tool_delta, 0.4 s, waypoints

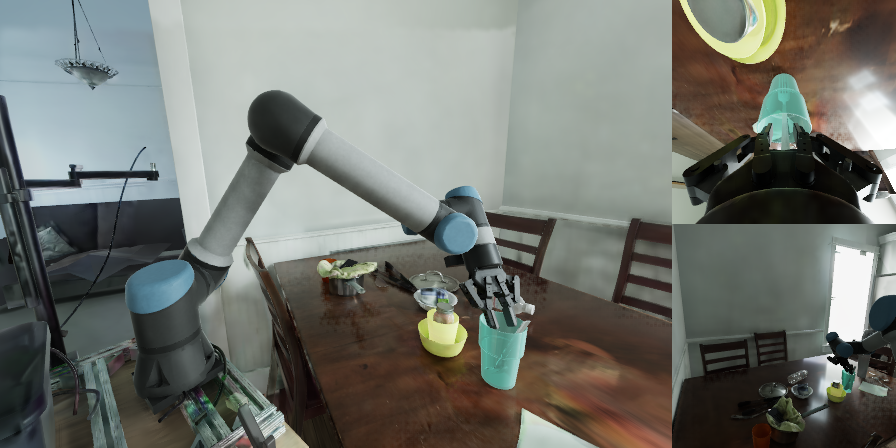R 334 330 519, 9 84 -53, 98 1 18, 33. Camera 475, -1 21 98, 100 4 0

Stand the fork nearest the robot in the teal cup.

R499501431500500500501
